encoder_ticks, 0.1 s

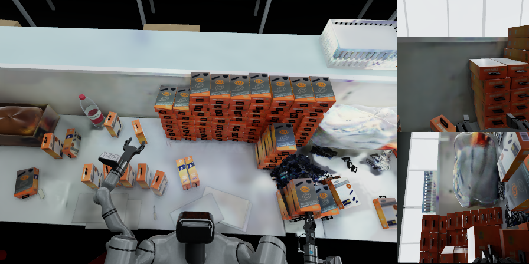R joints -37 101 -87 -42 -1 -76 127, 183 -531 214, 98 -19 -5, -5 1 -100, 6. L joints -12 -119 48 86 110 56 -122, 518 324 289, 93 -25 -26, -26 -96 0, 66. Camera -21 -10 1352, 49 1 -87, 2 -100 0
1623,3192,1057,1566,2036,1180,3489,6,1914,697,2598,3028,3301,2686,665,66

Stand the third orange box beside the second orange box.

1601,3187,1057,1519,2036,1204,3498,0,1914,697,2598,3028,3301,2686,665,66
